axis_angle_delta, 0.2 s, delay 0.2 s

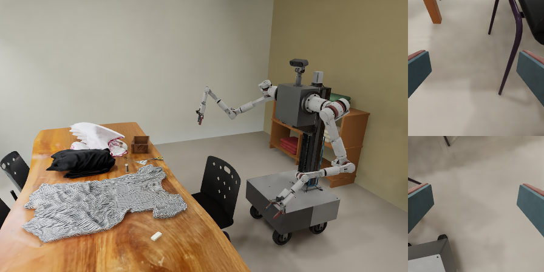R 633 -584 125, 22 -5 -97, -23 -97 0, 78. L 554 477 -165, 76 1 -65, 2 -100 1, 78. Base. Camera 1421 1627 858, -33 -88 -34, -94 35 0

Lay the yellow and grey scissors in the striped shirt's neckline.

right rotation: -0.47 0.06 -0.88 0.1
left position: 0.0 0.0 0.0; rotation: -0.12 0.38 -0.92 0.1
base: 1.9 0.5 0.9
